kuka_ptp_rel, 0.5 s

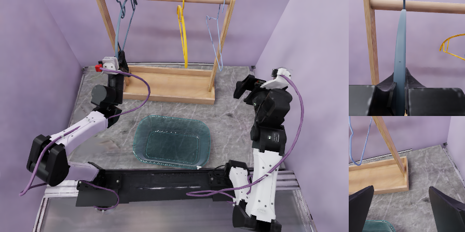R joints -13 40 64 -31 -6 13, 253 -331 393, 99 -10 -11, -13 -97 -22, 87. L joints -30 76 51 58 -21 11, 392 155 433, 85 -9 52, -12 -99 3, 6. Camera -195 -33 940, 51 -2 -86, -3 -100 1

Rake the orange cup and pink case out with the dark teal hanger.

L: PTP_REL {A1 3.85, A2 1.26, A3 1.74, A4 -2.02, A5 4.69, A6 -3.51}
L: GRIP(0.0)
